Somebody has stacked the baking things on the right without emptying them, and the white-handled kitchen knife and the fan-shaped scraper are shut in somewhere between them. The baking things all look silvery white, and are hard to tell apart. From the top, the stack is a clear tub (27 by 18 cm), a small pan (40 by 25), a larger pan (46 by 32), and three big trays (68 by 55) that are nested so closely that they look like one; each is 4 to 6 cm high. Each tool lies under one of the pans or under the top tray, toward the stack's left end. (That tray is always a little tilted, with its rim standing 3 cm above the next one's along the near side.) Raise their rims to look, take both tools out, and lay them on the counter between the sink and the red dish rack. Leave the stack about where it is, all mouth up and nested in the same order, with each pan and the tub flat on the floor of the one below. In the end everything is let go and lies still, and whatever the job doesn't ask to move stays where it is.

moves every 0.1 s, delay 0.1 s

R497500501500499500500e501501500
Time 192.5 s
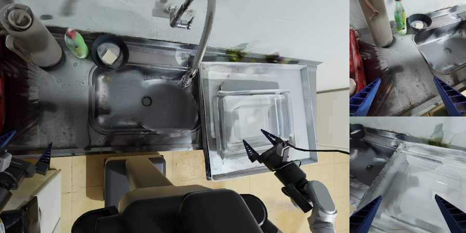C571 R652679235466558574591502541104e650596136 L450679237533557575592497462104e448638123

R489500503502494500500e505505501
R477500506504488501500e512511502
R466500507505483502500e517517504
R456499508507478501500e521522507
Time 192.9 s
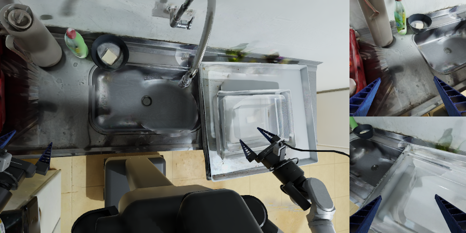C571 R645679236457556571586501551104e653599137 L450679237533557575592497462104e448638123

R448498506509473500500e524525511
R443496502511468499500e526527516
R440495498513464498500e526528522
R441495493514462496500e526527529
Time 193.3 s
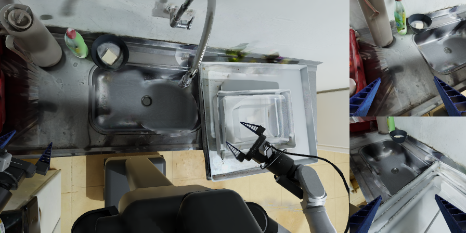C571 R624678238431548554557490581104e662608142 L450679237533557575592497462104e448638123

R445497487515459494500e523524534
R451499482516457491500e520520540
R461501480517457488500e515514543
R472504479518457486500e510507544
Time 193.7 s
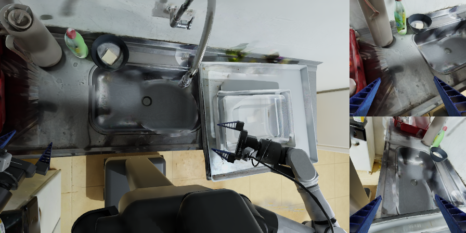C571 R602678231415550517499467595104e671617157 L450679237533557575592497462104e448638123

R484507482518458484500e506501545
R496508487518459481500e501494544
R507507493518461479500e496487541
R516505500517465478500e492482536
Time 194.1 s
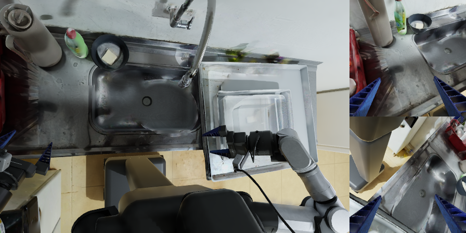C571 R597682224431571483438455564104e673617174 L450679237533557575592497462104e448638123

R523502508517468477500e489479530
R526497514516472477500e487478525
R528492517514476477500e486476519
R528488519513480479500e485474513
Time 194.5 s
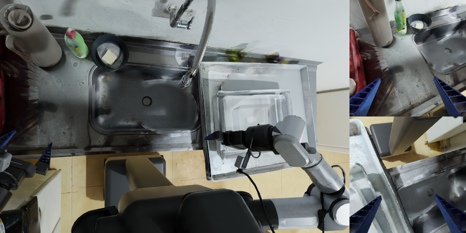C571 R607682228468592479406472520104e669609186 L450679237533557575592497462104e448638123

R525486519511484481500e486477508
R521486517509488485500e489482505
R515488513507492489500e492488502
R509492507504496493500e495493501
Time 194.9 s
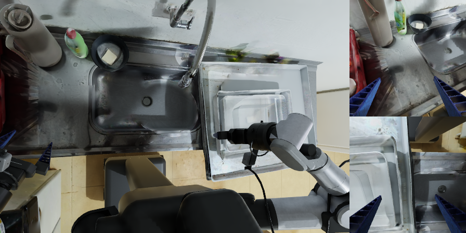C571 R617677235496599489400496496104e664601190 L450679237533557575592497462104e448638123

R503497502501498497500e498497500
hold
hold
hold
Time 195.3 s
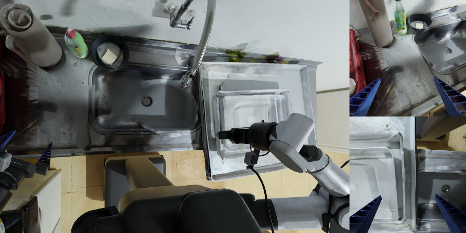C571 R618676236500600491400500494104e663599190 L450679237533557575592497462104e448639123

hold
L501501501e500501500
L503503503500500498500e499505502
L507506506501500496500e497511504
L511508509502501494500e496517506
L516510513502501492500e495523508
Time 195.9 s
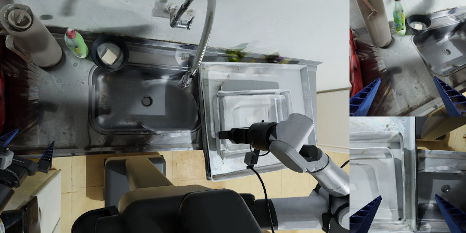C571 R618676236501600491400500494104e663599190 L452681239535555576592494462104e447642125

L520513517502501491500e494527512
L526513520502502490500e493531515
L534513522502504489500e493534520
L542512525502506488500e493536525
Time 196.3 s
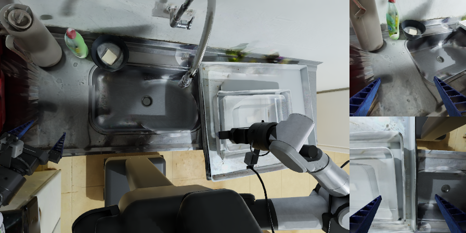C571 R618676236501600491400500494104e663599190 L460686246543549576590483460104e445653130

L549511528502507487500e493537530
L555508529502508488500e495537535
L562505529502510488500e496536540
L571500527502513489500e498534545
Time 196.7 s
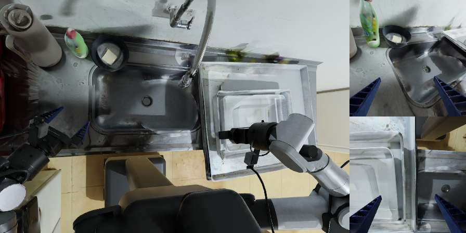C571 R618676236501600491400500494104e663599190 L481691256558539572581469451104e443667143

L576497524502514491500e500531550
L580493519502515492500e502527553
L584490513502517493500e505522556
L586487506503518496500e507517559
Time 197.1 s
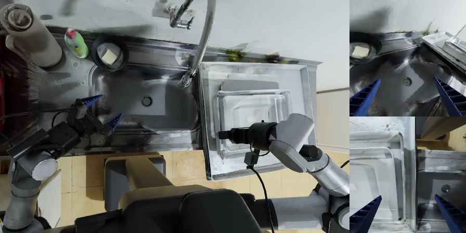C571 R618676236501600491400500494104e663599190 L512690265575529559566461435104e443679163

L584487500503518498500e509511560
L583486492503518500500e511505560
L579488485504518502500e513500559
L575489479506518504500e515495557
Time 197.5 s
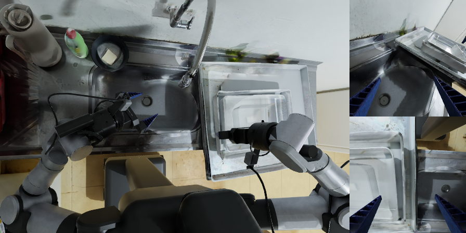C571 R618676236501600491400500494104e663599190 L545685264588526540547462420104e447683186

L568493475506518506500e517490555
L560496472506517507500e517485552
L552501471507515509500e517481547
L544505472508514509500e517479542
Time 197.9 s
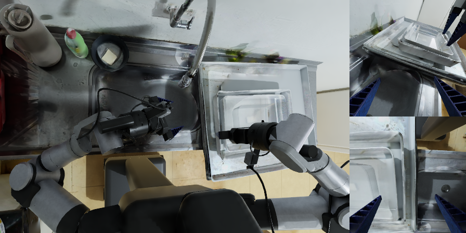C571 R618676236501600491400500494104e663599190 L571683254592532521530473408104e454678208

L537508472508513509500e517478537
L529510476508511509500e516477532
L522512479508509509500e515477528
L517512483507508509500e514477524
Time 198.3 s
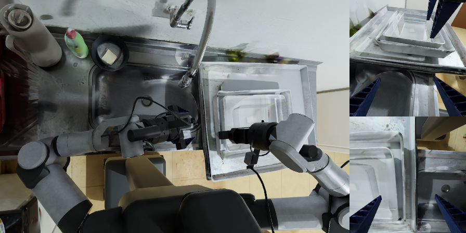C571 R618676236501600491400500494104e663599190 L585687244590542510517487402104e460670222

L513511485506507508500e513479520
L508511490506505506500e510482515
L505510492505504505500e508486511
L503507495504503504500e506489508
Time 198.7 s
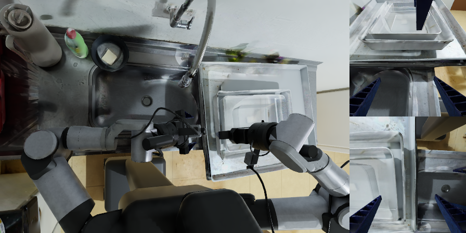C571 R618676236501600491400500494104e663599190 L590691239586550506509497400104e465662230

L502503497502502503500e504493505
L501502498e502497502
hold
hold
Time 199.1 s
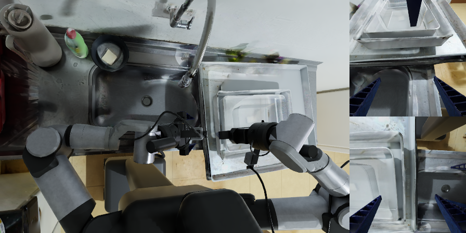C571 R618676236501600491400500494104e663599190 L590692237585553505506500400104e467659232

hold
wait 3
R503504497500500501460
R506508494500500501460
R505508493500500501460
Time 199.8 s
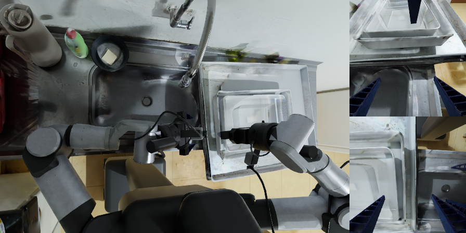C571 R619676235500600492400500493081e664600190 L590693238584553505507500400104e467659232

R505509493500500501460
R506510492500500501460
R506511491499500502472
R504507494499500501488
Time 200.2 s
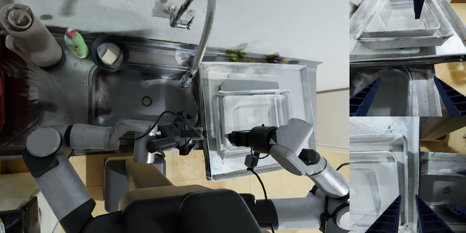C571 R621680233499600492400498493025e667605187 L590693238584553505507500400104e467659232

R504508494
R505511493500499501500
R505512492
R504513493
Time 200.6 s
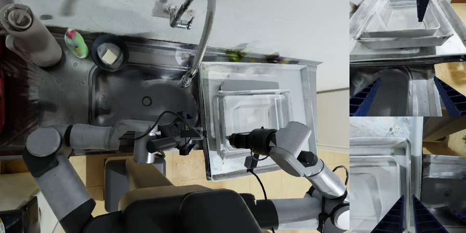C571 R623683231498600492400497492018e670609184 L590693238584553505507500400104e467659232

R504514494499500501500
R502511495
R500511497
R500513499
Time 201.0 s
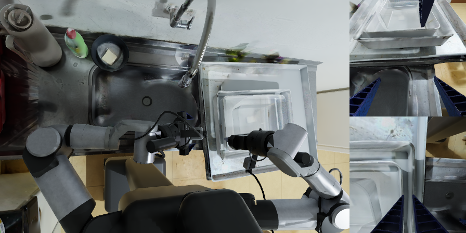C571 R625688229497600491400496492018e671612182 L590693238584553505507500400104e467659232

R500515498
R499516498
R499511498
R500510498
